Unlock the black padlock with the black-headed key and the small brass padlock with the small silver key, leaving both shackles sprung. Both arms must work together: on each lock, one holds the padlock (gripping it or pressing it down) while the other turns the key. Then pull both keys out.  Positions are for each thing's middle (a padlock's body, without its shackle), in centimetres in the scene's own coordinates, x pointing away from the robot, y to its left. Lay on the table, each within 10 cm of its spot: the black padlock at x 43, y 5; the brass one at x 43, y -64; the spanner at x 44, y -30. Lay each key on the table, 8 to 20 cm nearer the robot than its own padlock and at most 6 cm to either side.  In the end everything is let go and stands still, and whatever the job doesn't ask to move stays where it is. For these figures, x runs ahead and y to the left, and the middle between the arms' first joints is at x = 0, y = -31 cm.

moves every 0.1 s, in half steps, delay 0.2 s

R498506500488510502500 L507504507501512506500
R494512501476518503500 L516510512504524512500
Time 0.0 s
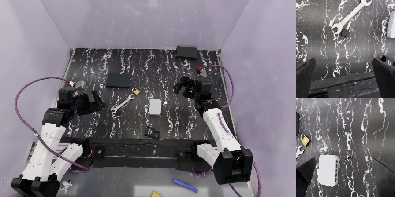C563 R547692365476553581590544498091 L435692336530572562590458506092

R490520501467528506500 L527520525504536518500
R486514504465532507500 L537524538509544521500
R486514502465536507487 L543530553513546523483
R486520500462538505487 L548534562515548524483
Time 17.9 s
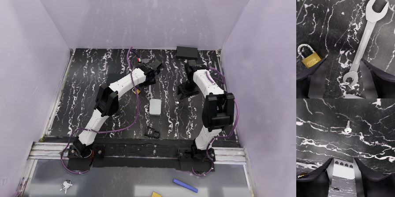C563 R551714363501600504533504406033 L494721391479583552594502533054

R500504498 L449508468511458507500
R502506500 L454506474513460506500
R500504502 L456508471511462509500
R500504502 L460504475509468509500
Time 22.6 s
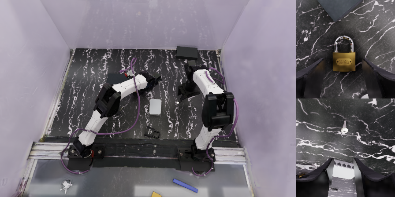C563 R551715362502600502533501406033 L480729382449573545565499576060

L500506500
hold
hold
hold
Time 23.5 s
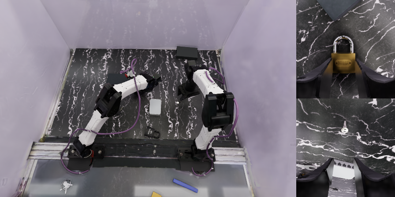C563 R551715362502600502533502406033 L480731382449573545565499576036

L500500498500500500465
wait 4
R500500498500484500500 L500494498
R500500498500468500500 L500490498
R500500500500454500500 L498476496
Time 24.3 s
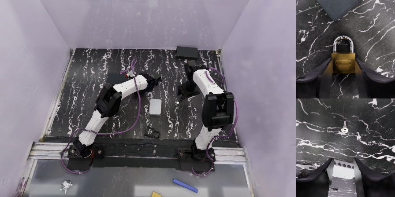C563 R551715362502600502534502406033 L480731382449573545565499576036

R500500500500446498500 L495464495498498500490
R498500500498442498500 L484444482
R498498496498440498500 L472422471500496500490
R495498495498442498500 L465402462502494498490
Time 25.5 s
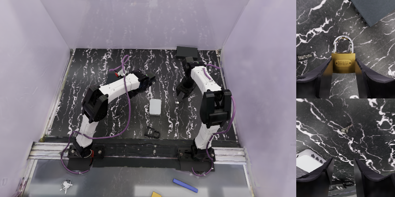C563 R551713363501600505581502441033 L469712369446573541563503578036

R494496485492456499500 L447400446503494496490
R494496485494456499500 L443402447504494498490
R492498487494456499500 L439408447502494498490
R492498485494454499500 L450446484502492500490
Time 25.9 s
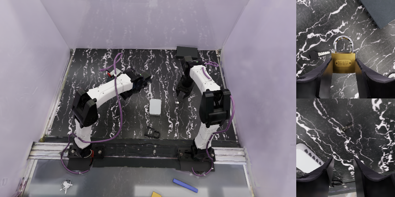C563 R551712363501600505590501457033 L463701362446573542562501578036

R492496487494450499500 L463482525502490500490
R494498489494458499500 L477502539500492500490
R494498489494458499500 L491524558500492500490
R494500487494460499500 L511536567
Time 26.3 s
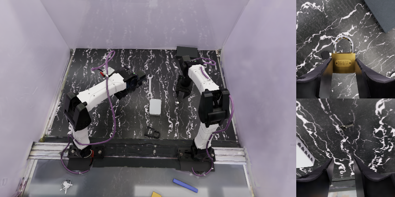C563 R550712363501600505597500475033 L457695360445573540560500580036

R494500487494458499500 L526538575505498495490
R494500487494458499500 L531540583507498493490
R494500489494456501500 L529536587509496493490
R494500489494458501500 L527532585509496493490
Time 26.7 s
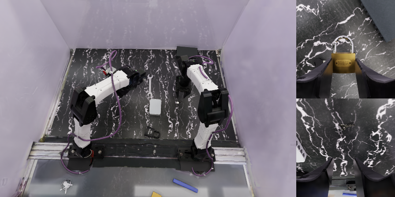C563 R550712363501600505600499492033 L457704367442573536557505582036

R493502489494452501500 L525528581509496495490
R491504489494446501500 L520526576509496495490
R489506489494442501500 L512508559509496495490
R489510489494440501500 L505492542507498495490
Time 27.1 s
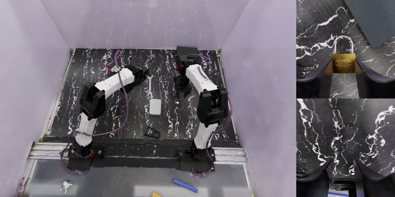C563 R550712362501600505599499511033 L461713376442574535555504583036

R489512489494438501500 L500478528508498497490
R489516489494438501500 L501472524508500497490
R489520489494438501500 L499474520508500497490
R490526487492438501500 L496478517
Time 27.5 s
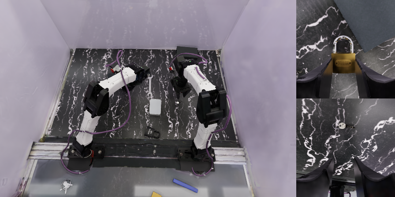C563 R550712362501600505593498536033 L463716380442574535554502584036

R492532485492438501500 L496480515
R492534485492438501500 L496482513
R490536487494436501500 L497486508
R489534489494436501500 L498492502
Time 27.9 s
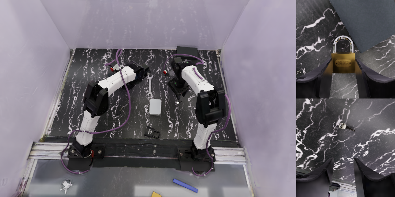C563 R549713362501600504580497559033 L463715382443574536554500584036

R489534489496436501500 L498494500
R489534489496438502500 L498494500
R491534489496438502500 L498494500
R491530491496438502500 L500496500
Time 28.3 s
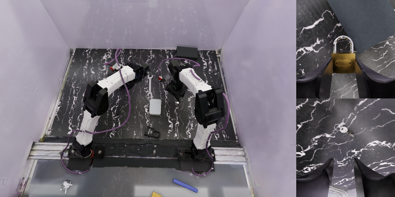C563 R549717361501600502561498579033 L463714383443574537554500584036

R489528493498438502500 L500496500
R489526491498436502500
R489526489498436502500
R491522491499436504500
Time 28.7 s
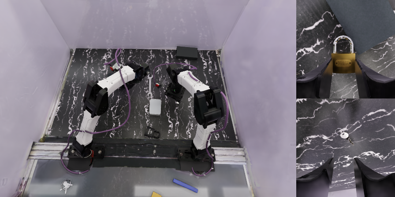C563 R549721361501600501538498592033 L462714383443573537554500584036

R491514493501452504500
R491510493501452504500
R489508493501450506500
R489508489501444504500
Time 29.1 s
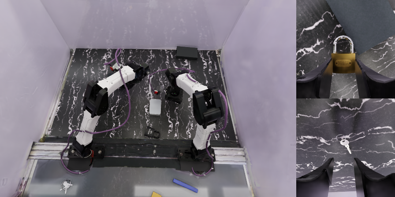C563 R548725361501600500514499599033 L462714383443573537554500584036

R489508489501440504500
R487506490501438504500
R489504489501438504500
R489502489501452506500
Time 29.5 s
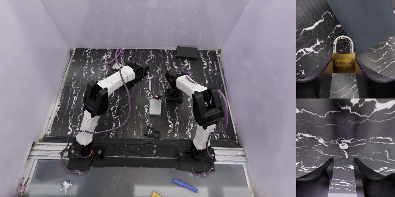C563 R548727361501600500491500600033 L462714383443573537554500584036

R491498489501468506500
R491496489501482506500
R491496489499488504500
R492498485499492504500
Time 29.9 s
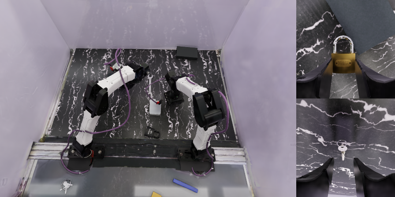C563 R548728362501600501472499596033 L462714383443573537554500584036

R492498485499494504500
R492498485499496504500
R491498489
R493500493
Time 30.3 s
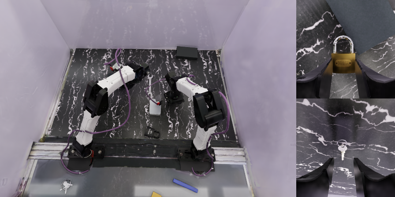C563 R548728361501600501468499595033 L462714383443573537554500584036

R495504495
R499504496
hold
hold
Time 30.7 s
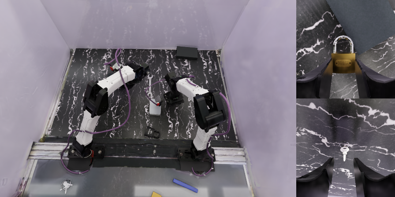C563 R547727360499600501467499595033 L462714383443573537554500584036

hold
R500506502
R501512504
R501518504
R501522504500498500500
R502526502
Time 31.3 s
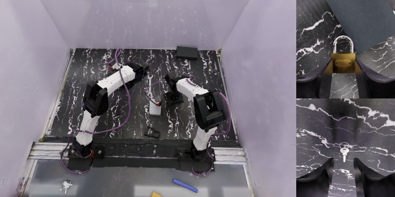C563 R547728360499600501467498595033 L462714383443573537554499584036

R502524502
R502518502
R502514504
R502514502
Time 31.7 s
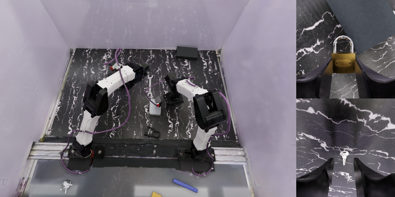C563 R547729360498600502467497594033 L462714383443573537554499584036

R502514500
R502514500
R504514499
R504512499
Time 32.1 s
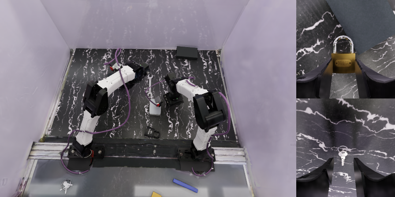C563 R546730361498600503467497594033 L462714383443573537554499584036

R502504500
hold
hold
hold
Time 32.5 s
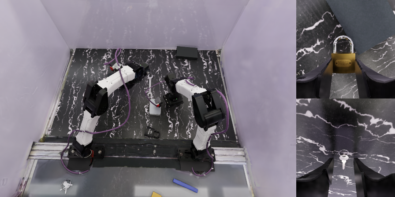C563 R547731361499600501466499594033 L462714383443573537554499584036

R500504502
R500510502
R500510502
R500516500
R502520498
R501518496
R502514498
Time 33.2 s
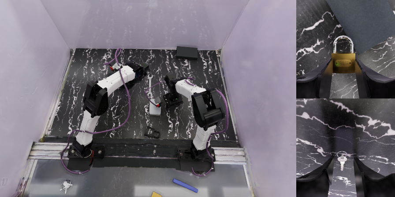C563 R546732361498600502466498594033 L462714383443573537554499584036

R501514496
R503512494
R503512494
R503514494
R501512494
R501514494496500499467
R503514494496500499467
R501512496498500498478
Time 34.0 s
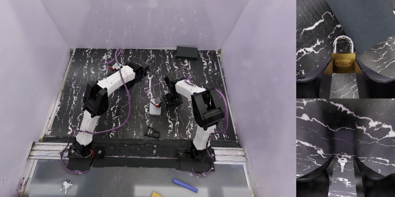C563 R546733361499600501466498594028 L462714383443573537554499584036

R500512498498500500487
R499512496498500500487
R502512498498500500487
R500512498
R500512498
R499512496
R500512498
R499512496
R500512498
R500512498
R500512498
R499512496
R499512496
R500512498
R500512498
R500512498
R499506496 L504492498494498489490
R499500496 L507484495489498477490
R499486496 L515474492485498464490
R499472496 L517466490480498454490
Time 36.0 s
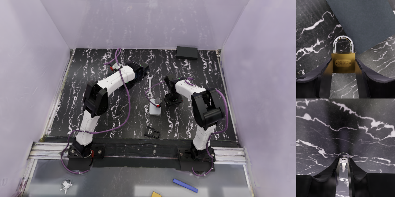C563 R547733361499600501466499594014 L463714383444574537554499584036

R494450497499502510490 L521462487479498450490
R486430500501506522490 L530466484477498447490
R474408501501510538490 L538474479475500447490
R469388506504512548490 L543478474473500445490
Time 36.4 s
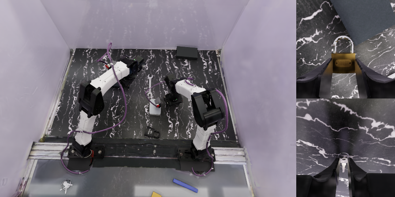C563 R546733360498600500466500594014 L464708382458585531551495586036

R459374507507514554490 L547480472473502445490
R450374502505512556490 L549476471472502443490
R441376496503512556490 L553472473474502443490
R438376492501512556490 L555468473476500441490
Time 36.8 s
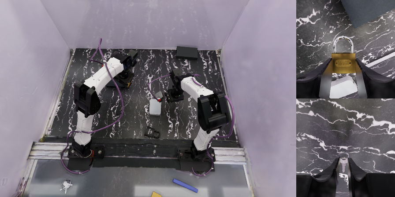C563 R543723361478598501473493596014 L468706379478595520548493587036

R450398490502512544490 L546474480482500454490
R450394490502512544490 L546474478482500454490
R446390491500514546490 L547478476482502452490
R455398496501512540490 L542482480482502458490
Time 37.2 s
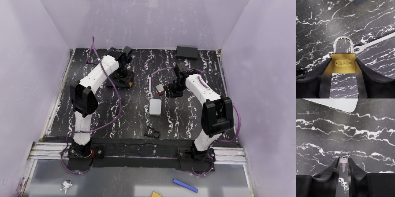C563 R535712361458591503478487597014 L473702376498599510545492589036

R449388499504514544490 L544482478482502454490
R445384495504514546490 L548482480480500452490
R453394494503514540490 L546488480482502456490
R447384497504514544490 L550484481482500452490
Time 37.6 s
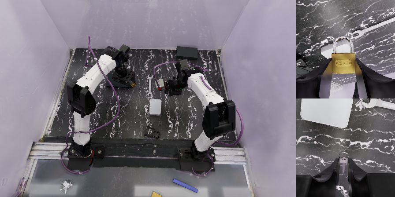C563 R530704361445584504484485598014 L476699374511599505543491590036

R441378500504514548490 L552482481481500448490
R448390503506512544490 L547482486484500454490
R440382504508512547490 L549478486483498450490
R434376503511512553490 L553474485481498446490
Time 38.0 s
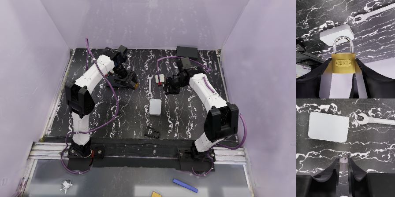C563 R523695360432573505493487599014 L481698370529596496541492591036

R444392503512510545490 L545478486484498454490
R441392500510508547490 L547474488481498448490
R437398494506508550490 L549470488481496444490
R429402493503508556490 L553468485478496438490
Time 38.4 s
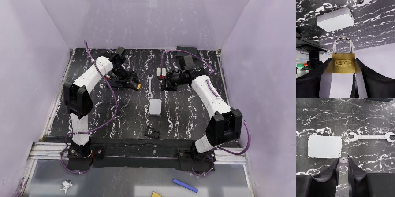C563 R517685362420559513504484599014 L486696368543590490539492592036

R429400493506510560490 L553464487478496436490
R443406495508506549490 L545464492483498446490
R447406499512506549490 L542462495483498444490
R452408502512506547490 L538460495483498444490
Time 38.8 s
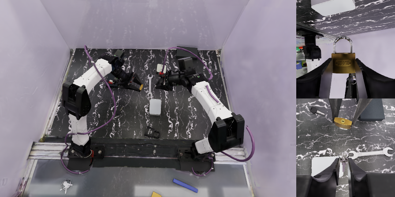C563 R509680361411543517513488598014 L490695365559579484536493593036

R457418497512506543490 L531462494481498448490
R460420499512506543490 L532460496481498446490
R464418501516506542490 L528458496483498448490
R468422500516508542490 L526460495483498448490
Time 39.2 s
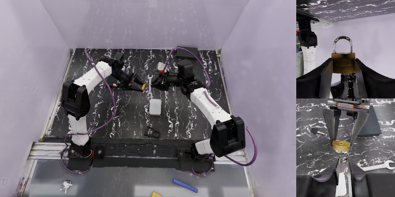C563 R504677362406527521520491598014 L494694364571568480533493594036

R474424499517506536490 L520462497486500455490
R478426503517508536490 L514462500491500463490
R481432507517510538490 L510464501494502469490
R481444509515512540490 L506472499493502475490
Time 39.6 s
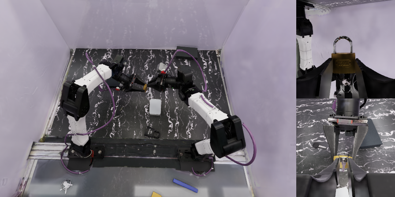C563 R500675362404514524523494597014 L497692363579557478530495595036

R485450508513512535490 L504474498493502477490
R489448509514510526490 L504478498493502479490
R493440509514508518490 L503480496493502481490
R495442507514506514490 L503480496494504483490
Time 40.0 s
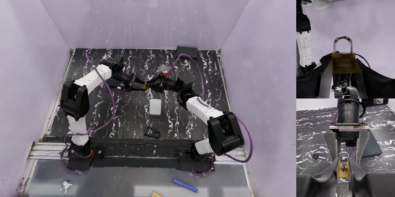C563 R498675362404501527527496596014 L498691364582553478529493595036

R497454504509506511490 L505480493496504486490
R497458504509506509490 L503484494497502490490
R498464502507504507490 L501492496
R498470502507502505490 L500496498
